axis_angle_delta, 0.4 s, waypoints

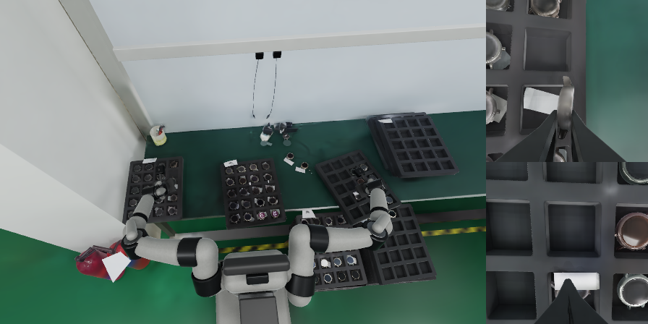R 374 -599 58, 26 9 -96, 30 -95 -1, 0. L 507 379 75, 57 -18 -80, 1 -97 23, 12. Camera -90 33 1316, 49 -3 -87, -9 -100 -1

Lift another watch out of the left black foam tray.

right position: 1.6 0.6 -1.7; rotation: 0.97 0.15 -0.21 0.6
left position: 0.0 0.0 0.0; gripper: 0.1
